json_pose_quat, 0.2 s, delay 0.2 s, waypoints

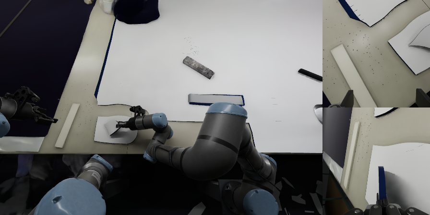R 368 272 74, 4 86 -50, 17 -50 -85, 4. L 360 549 252, 21 -15 -97, -58 -82 0, 88. Camera 121 1 875, 42 1 -91, 1 -100 -1
{"right": {"position": [0.368, 0.272, 0.074], "rotation": [0.494, -0.865, -0.062, -0.061], "gripper": 0.004}, "left": {"position": [0.360, 0.549, 0.252], "rotation": [0.040, 0.945, -0.300, 0.123], "gripper": 0.088}}

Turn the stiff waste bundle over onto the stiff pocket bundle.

{"right": {"position": [0.369, 0.271, 0.072], "rotation": [0.494, -0.865, -0.061, -0.060], "gripper": 0.002}, "left": {"rotation": [0.040, 0.946, -0.298, 0.123]}}
